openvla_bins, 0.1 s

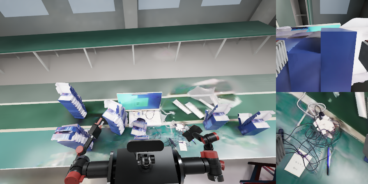R 449 351 1047, 2 9 100, 79 -61 4, 70. L -361 288 1118, 34 -72 60, -3 -65 -76, 66. Camera 1356, -3 -66 -75

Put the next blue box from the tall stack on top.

128 128 128 128 128 128 255 127 126 126 127 128 128 240
